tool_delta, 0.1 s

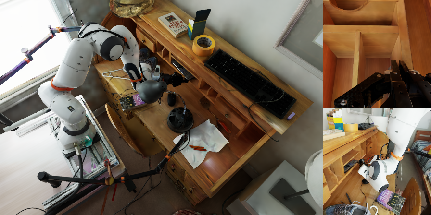R 157 1101 840, 100 2 -4, -2 100 -1, 9. Camera 1446, 0 86 50, 100 0 0

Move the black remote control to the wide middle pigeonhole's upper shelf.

R524484468503506502491
